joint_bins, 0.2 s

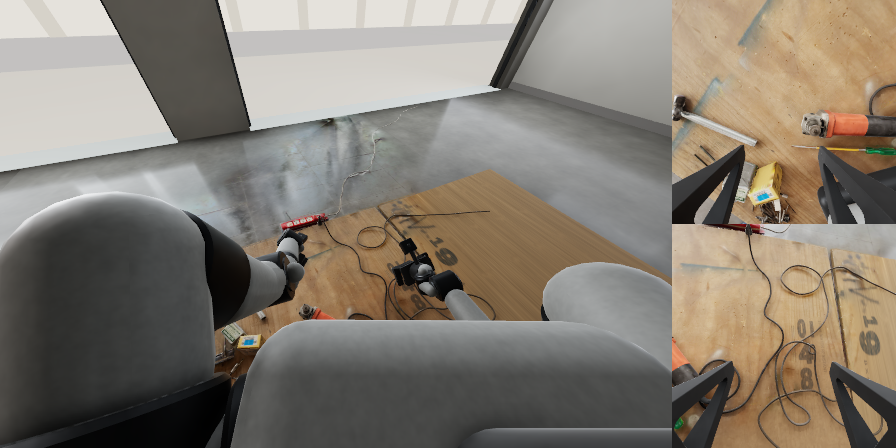R joints 19 29 -9 -111 0 36 -9, 491 -203 395, 67 14 -73, 38 -91 17, 89. L joints -18 -10 19 -41 -52 38 -32, 536 219 313, 20 -2 -98, -40 -92 -6, 67. Torso joints 332. Base. Camera 60 58 1072, 69 -1 -73, 0 -100 2

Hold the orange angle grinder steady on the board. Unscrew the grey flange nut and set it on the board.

132 131 127 121 129 132 127 253 124 128 127 130 124 135 124 194 117 128 128 128
